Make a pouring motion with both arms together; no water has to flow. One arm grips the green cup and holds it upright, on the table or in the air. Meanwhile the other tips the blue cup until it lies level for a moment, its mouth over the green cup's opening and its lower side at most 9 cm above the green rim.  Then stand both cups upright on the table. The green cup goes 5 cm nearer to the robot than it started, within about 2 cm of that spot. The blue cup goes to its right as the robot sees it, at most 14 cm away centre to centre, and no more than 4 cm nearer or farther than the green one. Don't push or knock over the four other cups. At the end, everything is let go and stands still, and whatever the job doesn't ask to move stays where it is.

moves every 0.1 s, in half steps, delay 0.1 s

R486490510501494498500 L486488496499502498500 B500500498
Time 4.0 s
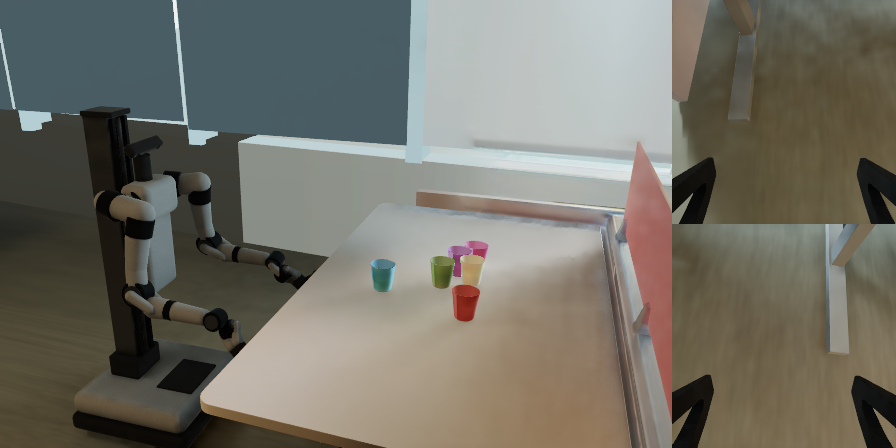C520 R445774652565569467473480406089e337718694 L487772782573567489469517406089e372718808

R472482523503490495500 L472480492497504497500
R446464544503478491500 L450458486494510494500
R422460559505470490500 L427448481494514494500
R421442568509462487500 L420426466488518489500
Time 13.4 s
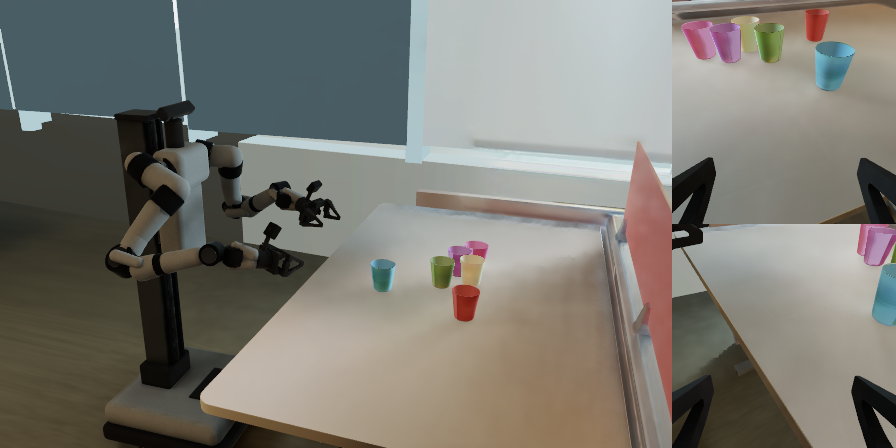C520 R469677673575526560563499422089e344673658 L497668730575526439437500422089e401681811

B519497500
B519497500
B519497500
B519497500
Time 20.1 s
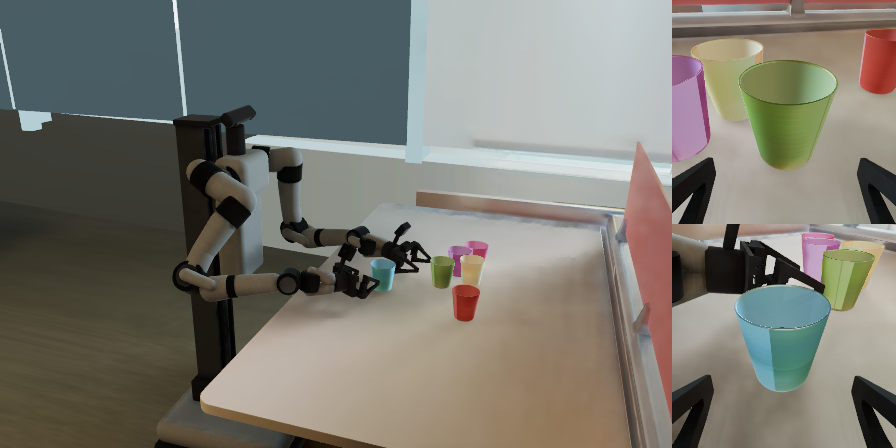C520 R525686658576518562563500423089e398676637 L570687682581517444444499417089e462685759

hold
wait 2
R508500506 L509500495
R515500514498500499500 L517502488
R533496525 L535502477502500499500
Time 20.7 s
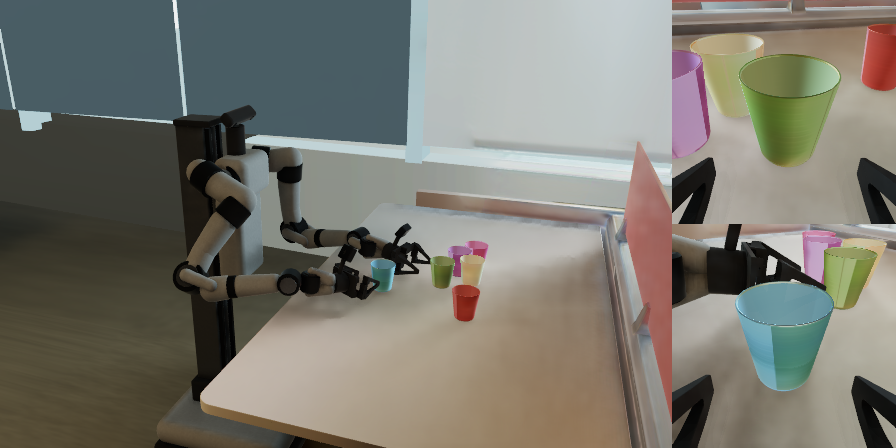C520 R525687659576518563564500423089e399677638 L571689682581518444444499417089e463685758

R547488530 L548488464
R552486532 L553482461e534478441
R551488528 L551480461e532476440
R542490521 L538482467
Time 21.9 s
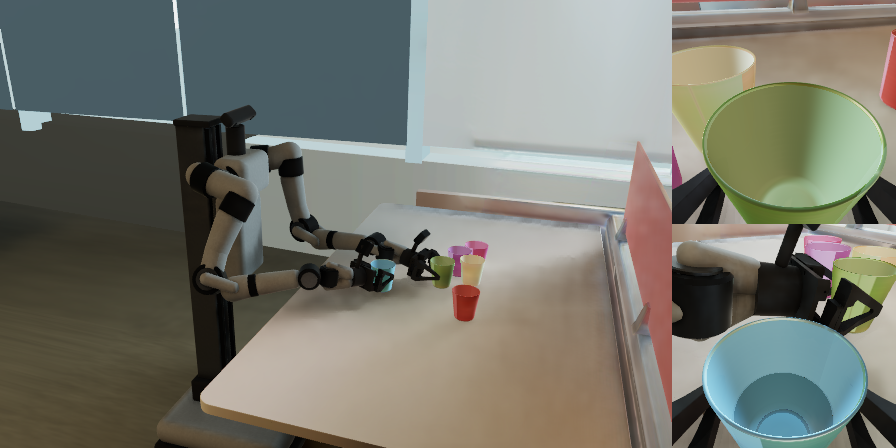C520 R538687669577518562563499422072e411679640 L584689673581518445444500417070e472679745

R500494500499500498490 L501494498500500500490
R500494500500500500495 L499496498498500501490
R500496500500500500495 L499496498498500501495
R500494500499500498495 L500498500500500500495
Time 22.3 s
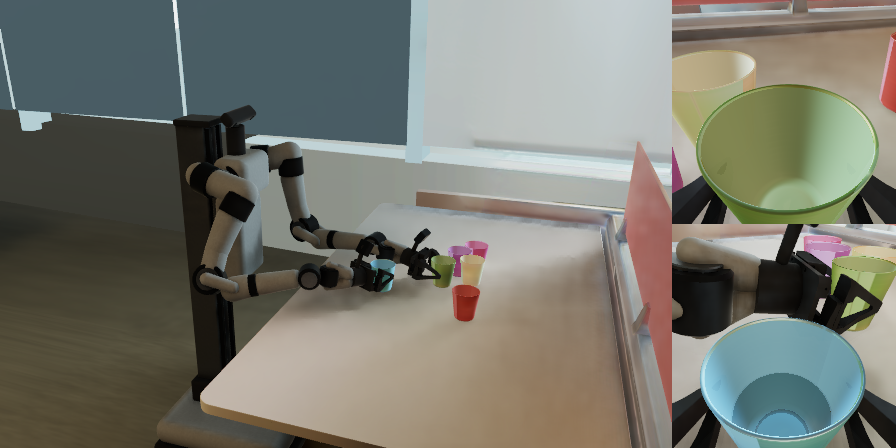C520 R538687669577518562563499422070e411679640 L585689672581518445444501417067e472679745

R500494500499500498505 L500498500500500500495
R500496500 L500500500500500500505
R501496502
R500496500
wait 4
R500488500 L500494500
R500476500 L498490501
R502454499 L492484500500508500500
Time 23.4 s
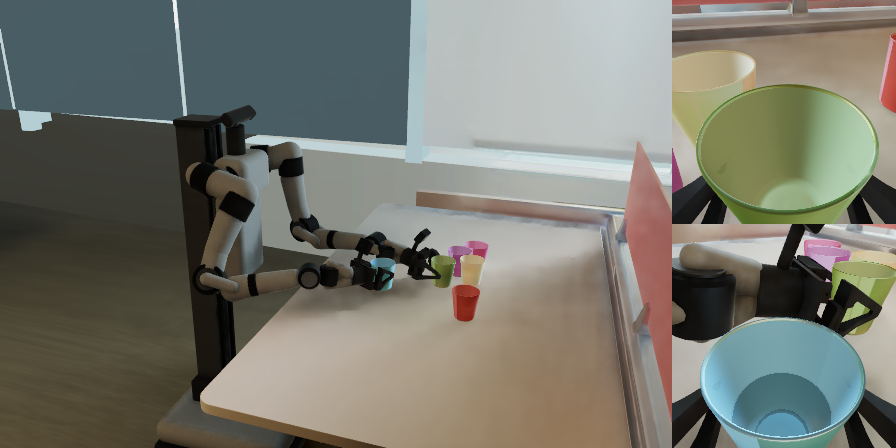C520 R538685670577517562563498422070e411679639 L585688672581517445444501417067e472679746

R503438495 L488482502500516500500
R518418499 L479492506500530500500
R532416503 L473502508502536501500
R554414504500502500500 L471502515503542501500
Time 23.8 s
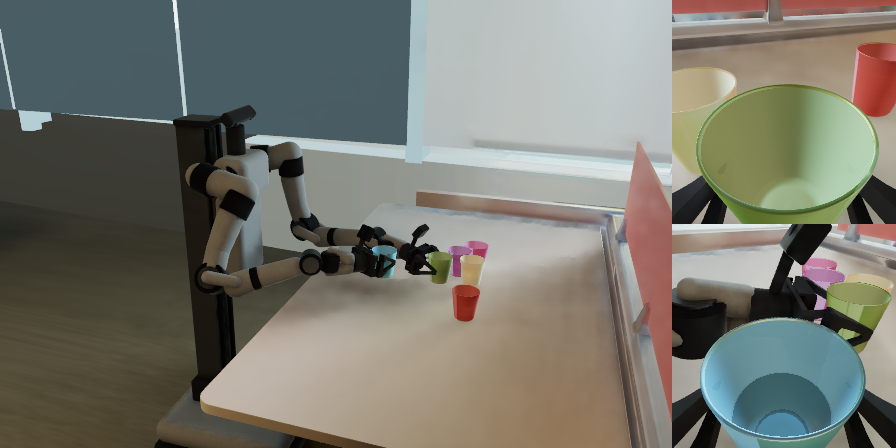C520 R541673669577519561562498422070e416676637 L580685671570516431430499429067e473679752

R568408510499504498500 L471500515503544501500
R583422512493504492500 L471498515502544499500
R590440508485504486500 L471496513501544497500
R592464507473504479500 L474494512499538498500
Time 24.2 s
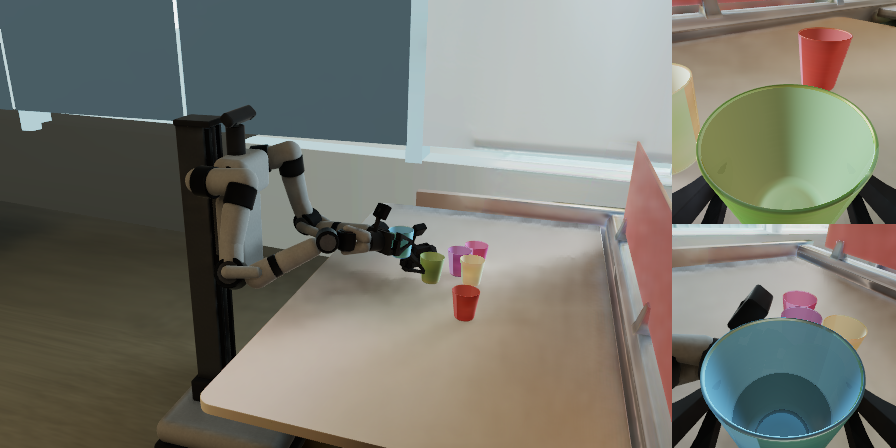C520 R556658671580518558560490420070e431671636 L573685672544517412411499455067e475677761

R590476508466504473500 L481500512502532499500
R580486509459504469500 L486500509502522499500
R571494507455504468500 L494496506499512498500
R552492505450502465500 L497494505
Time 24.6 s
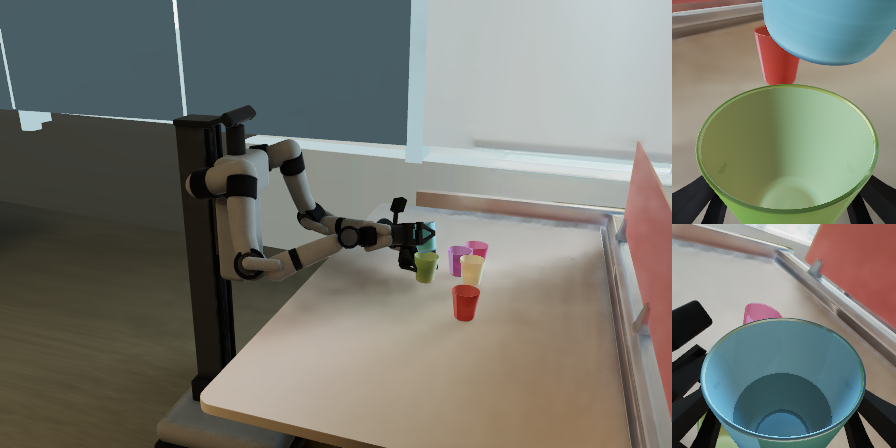C520 R570656672584516551553460426070e441666637 L570686674530517406405499469067e477675765

R537492503446502462500 L499498504
R519494500446500462500 L502498506
R508498498446500462500 L502498506
R503500495445502463500 L501498504
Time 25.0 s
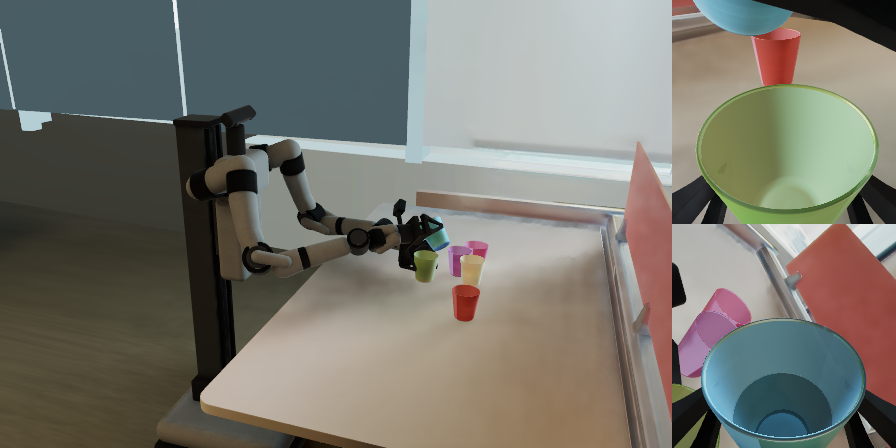C520 R576655674588510546536422448070e446661637 L570686674529517406405500470067e478674765

R501504491445502465500 L501498504
R502502493450502467500
R503500491455502470500
R504498492463502474500
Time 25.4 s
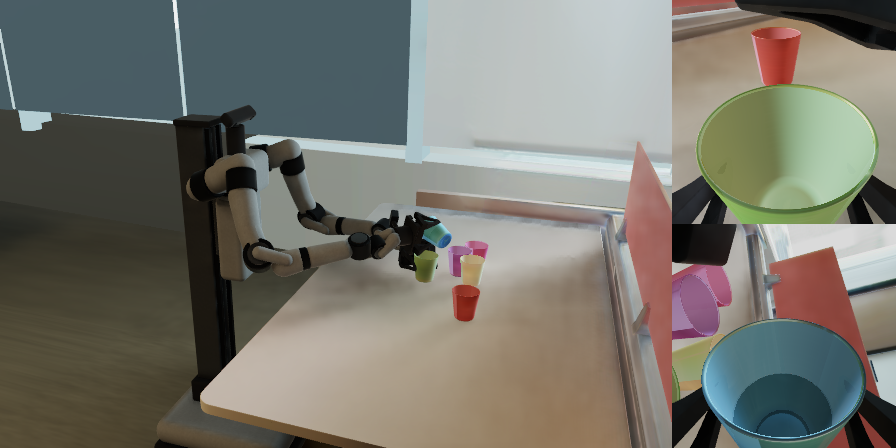C520 R576655674590504543513403481070e447659635 L570686674529517406405500470067e478674765

R504500492468502478500
R503500495477500486500
R503500495485500492500
R502500493492502496500
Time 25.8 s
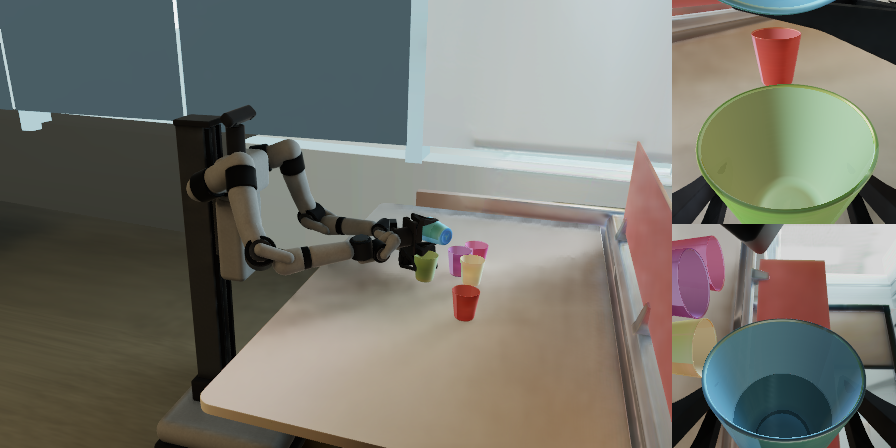C520 R576655674590500543499400501070e448657635 L570686674529517406405500470067e478674765

R502502493
R502504493
R502502493
R502502493
R502502493
R503500495
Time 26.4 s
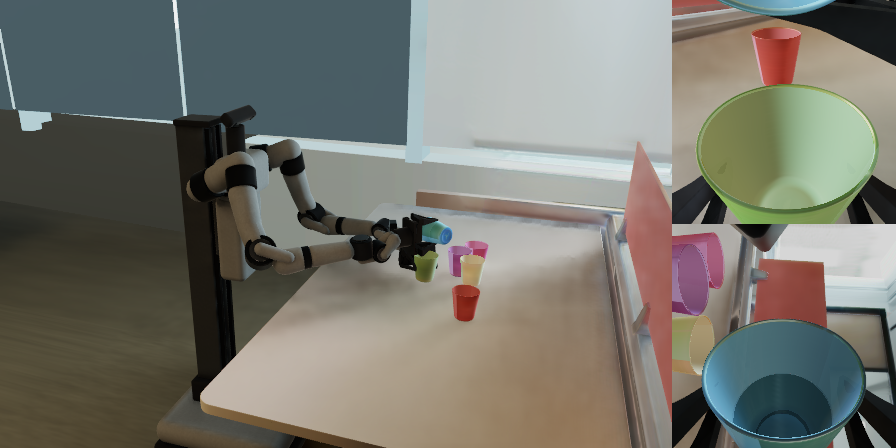C520 R576655674590499543498400503071e448656635 L570686674529517406405500470067e478674765

R501498497
hold
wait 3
R500498500506500505500
R500498500511500509500
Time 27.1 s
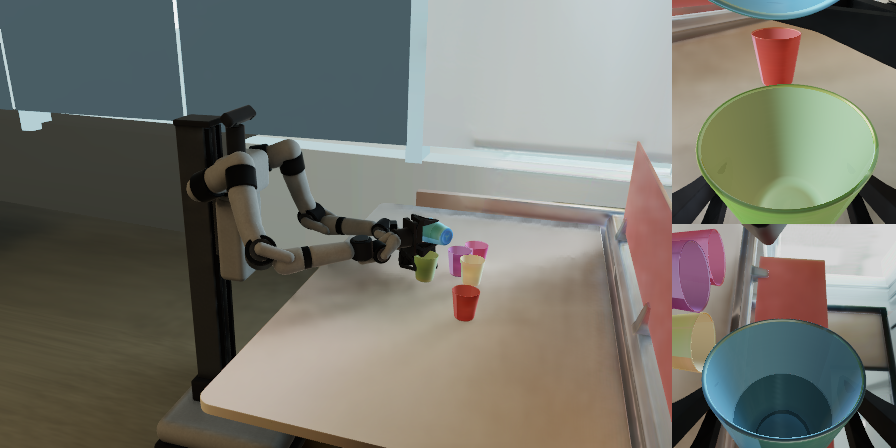C520 R576655673591500542498400503071e448656635 L570686674529517406405500470067e478674765

R500500500524500518500
R498498501536500522500
R497500499547500531500
R499502503554500538500
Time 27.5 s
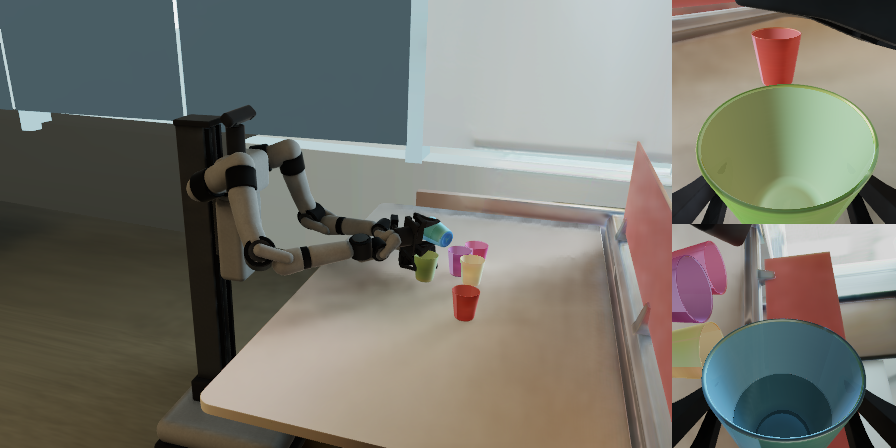C520 R576655672591504542511402485071e447657635 L570686674529517406405500470067e478674765

R497498505559498541500
R495496506563498541500
R489496491565498543500
R481498485567498542500
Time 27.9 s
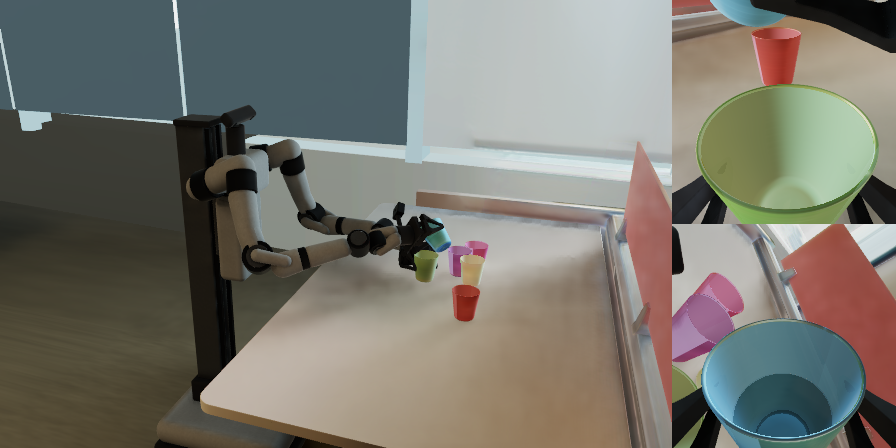C520 R576655671589512545537423448071e446661636 L570686674529517406405500470067e478674765

R474502470563498541500
R468502464561498542500
R466514456555498537500
R463526455550496533500
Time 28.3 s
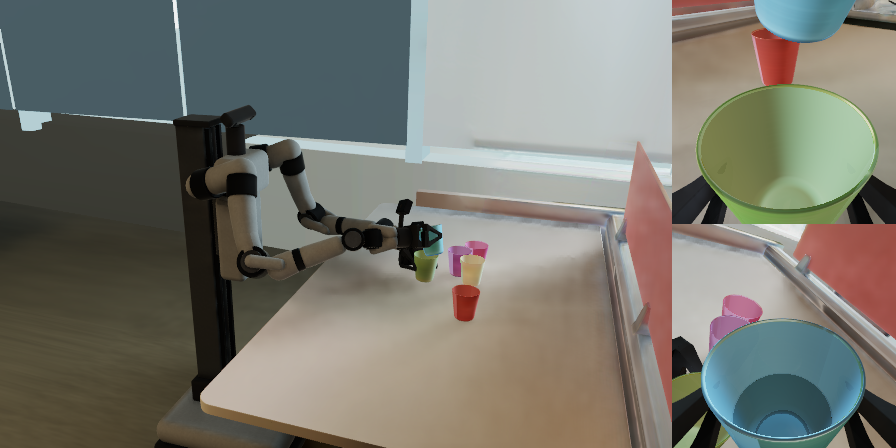C520 R572656664585517550553466422071e443665637 L570686674529517406405500470067e478674765

R464548457542496527500
R467558460534498521500 L500498500503502501500
R474564470521498512500
R477572474511498507500
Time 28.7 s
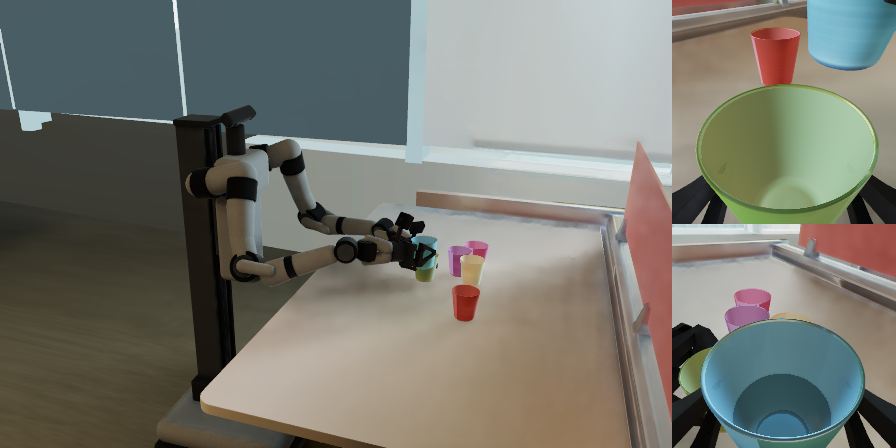C520 R566664655582517555556495417071e438668637 L570685674529517406404500471067e478674765

R486568488 L499504498
R492564494 L497506499
R497558503 L497508499
R499550509 L499504498
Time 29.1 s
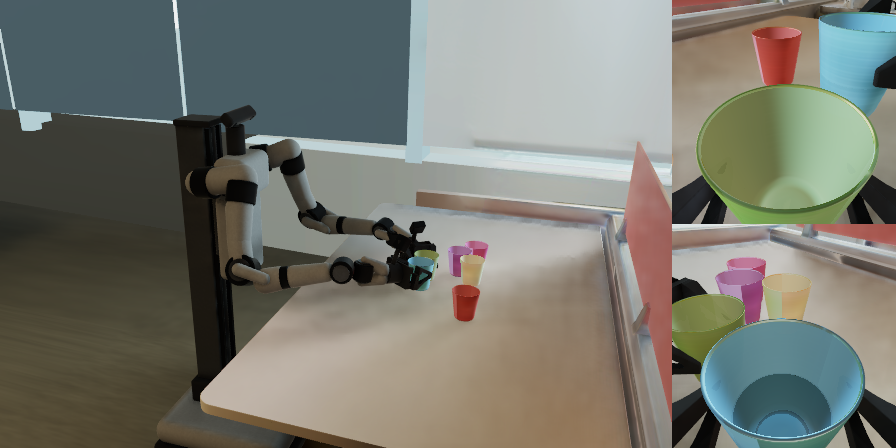C520 R564678650582519555556499417071e435671638 L571685675529517406404500471067e478674765

R498538513 L499508498
R497528509 L499508498
R497514509 L499504498
R499508509 L499504496
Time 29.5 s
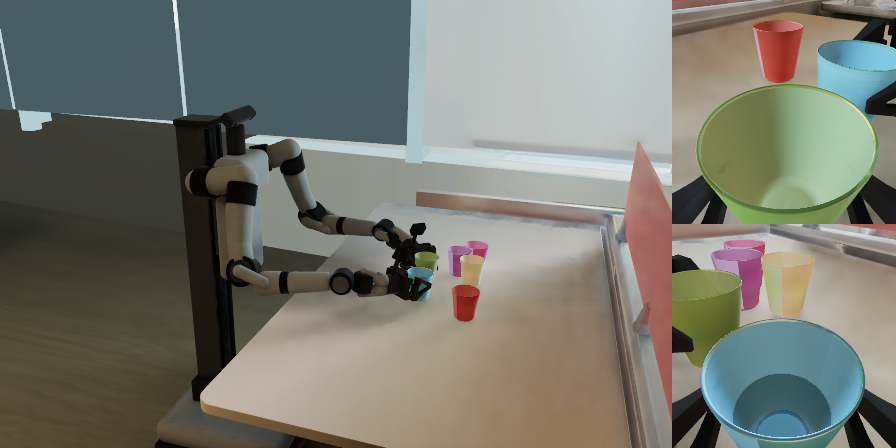C520 R564686650582519555556499417071e435673640 L571687675529518406404499471067e478674765

R499504509 L499502496
R499502509 L499500496
R499498509 L498498494
R497498509 L498498494
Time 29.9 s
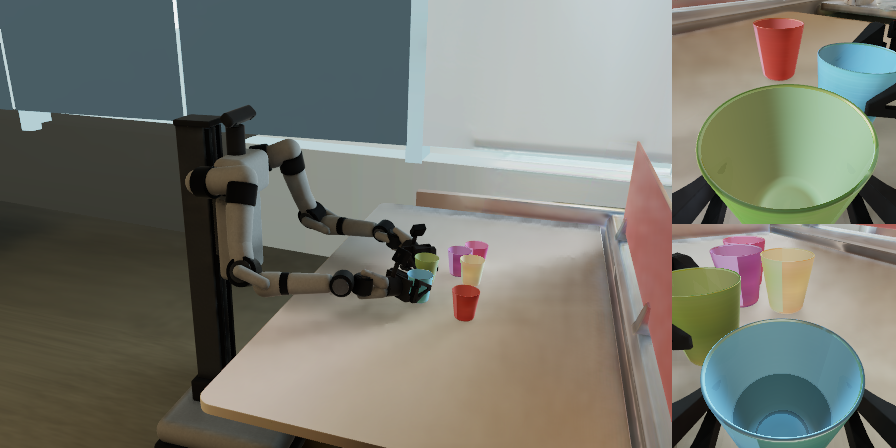C520 R564687650582518555556499417071e435673640 L571688675529518406404499471067e478674765

R497498509 L499498496
R499498509
R500498506
R499498504
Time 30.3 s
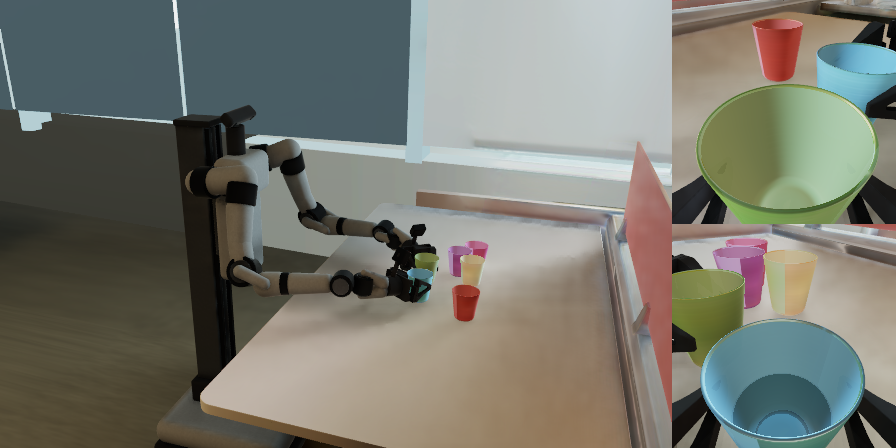C520 R564686651581518556557499418071e435673640 L571688675529518406404500471067e478674765

hold
hold
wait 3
R500498500500500500520 L500498500500500500524
R500498500500500500520 L498498501500500500524
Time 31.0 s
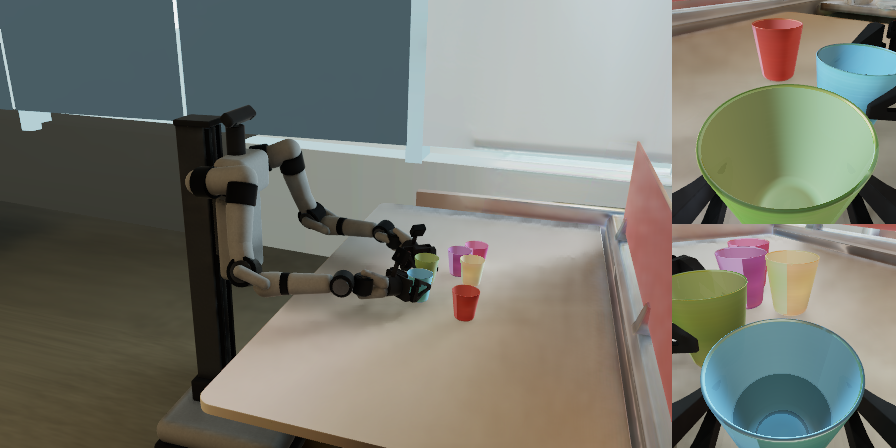C520 R564686651581517556557499418073e435673640 L571688675529518406404500471070e478674765

R497498499500500500514 L498498501500500500517
hold
R489500491 L498498513
R479500486 L493498525
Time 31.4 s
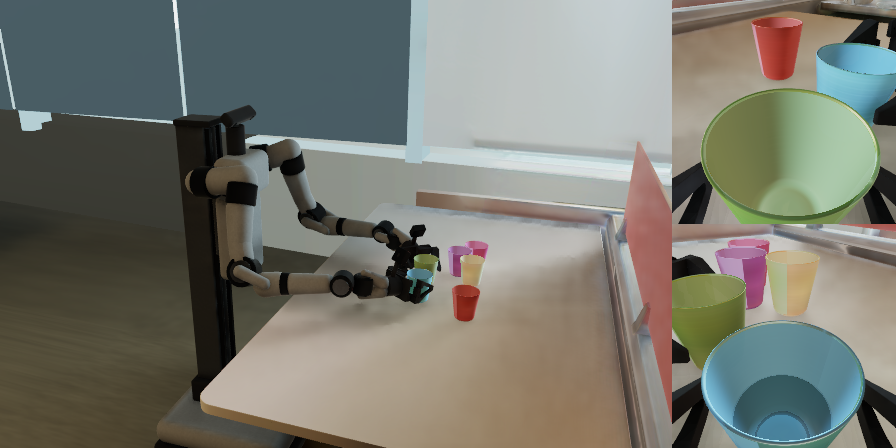C520 R563686652581517556557499418089e435673640 L570688675528518406404500471089e478674766

R461496470 L487494546
R449492457 L485492565
R443484457 L482486570
R442478461 L479480567
